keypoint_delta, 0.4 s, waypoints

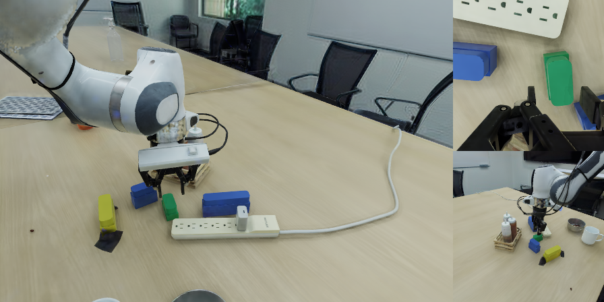R -114 434 489, 1 100 1, -96 1 -27, 52. Camera 502, 3 53 85, 100 -6 0

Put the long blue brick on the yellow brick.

R532474500496502458496499535
